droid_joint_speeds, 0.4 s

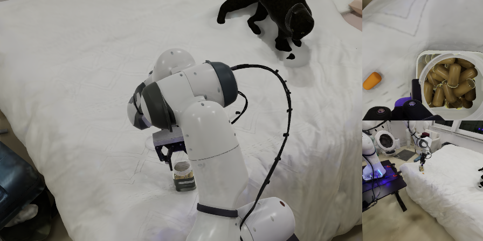R joints 5 39 -14 -108 3 129 10, 535 -108 97, -31 -7 -95, 33 93 -18, 62. Camera -607 420 1454, 67 -31 -68, -42 -91 0

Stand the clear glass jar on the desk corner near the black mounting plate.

[0.01, -0.19, -0.02, -0.06, -0.04, -0.13, 0.00, 0.75]
